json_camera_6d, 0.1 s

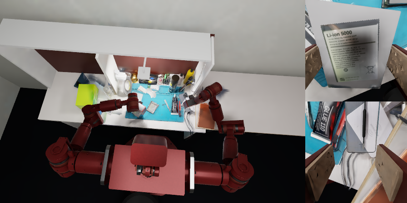R 269 21 1165, -5 20 98, 94 -33 12, 40. L -110 68 1251, 4 36 93, 83 51 -23, 65. Camera 1263, 1 -33 -94
{"right": {"position": [0.269, 0.021, 1.165], "rotation": [-0.344, -0.924, 0.170, 0.937, -0.327, 0.118], "gripper": 0.040}, "left": {"position": [-0.110, 0.068, 1.251], "rotation": [0.561, -0.779, 0.280, 0.827, 0.513, -0.230], "gripper": 0.065}}

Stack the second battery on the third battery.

{"right": {"position": [0.269, 0.021, 1.167], "rotation": [-0.348, -0.922, 0.171, 0.936, -0.331, 0.120], "gripper": 0.040}, "left": {"position": [-0.039, 0.058, 1.269], "rotation": [0.548, -0.804, 0.228, 0.835, 0.510, -0.207], "gripper": 0.052}}
